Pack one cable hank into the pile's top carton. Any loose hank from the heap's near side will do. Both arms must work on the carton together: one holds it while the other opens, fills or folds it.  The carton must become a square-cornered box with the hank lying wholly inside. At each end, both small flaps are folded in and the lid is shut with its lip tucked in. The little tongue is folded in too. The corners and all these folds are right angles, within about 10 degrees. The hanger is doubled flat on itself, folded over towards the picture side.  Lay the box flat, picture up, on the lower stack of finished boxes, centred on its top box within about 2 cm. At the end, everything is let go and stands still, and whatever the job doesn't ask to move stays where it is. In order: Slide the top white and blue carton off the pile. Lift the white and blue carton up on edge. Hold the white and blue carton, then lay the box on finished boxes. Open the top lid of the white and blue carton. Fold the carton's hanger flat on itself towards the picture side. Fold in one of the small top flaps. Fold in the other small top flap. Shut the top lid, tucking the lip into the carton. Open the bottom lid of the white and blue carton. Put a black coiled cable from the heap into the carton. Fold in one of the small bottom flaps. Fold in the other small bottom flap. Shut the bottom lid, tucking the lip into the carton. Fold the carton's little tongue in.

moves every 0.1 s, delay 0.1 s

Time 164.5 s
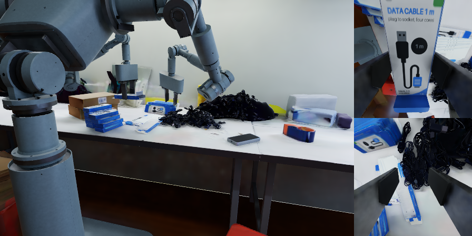C515 R487563569499593538580524445055e546519482 L428552545501600499542500591061e352515539

R502505504499502495500e503480515
R505504504499502494500
R503504503498501495500
R500503502498501496500
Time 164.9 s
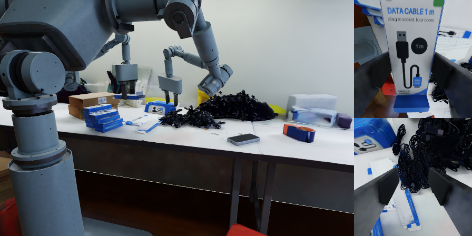C515 R488566570507593535580516443055e546514488 L428552545501600499542500591061e352515539

R500503502499501497500e499490508
R501503502499501497507e500490507
R502502502499501497507
R501502502500501497500
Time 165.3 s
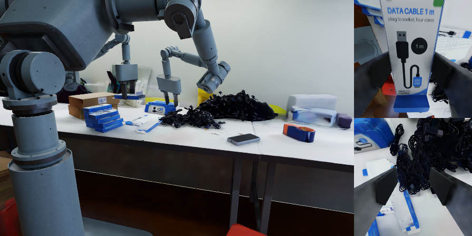C515 R488567571512594533580510441060e544511491 L428552545501600499542500591061e352515539

R501502501500501498500
R501502501499501498500
R501502501
R500502502499500498500
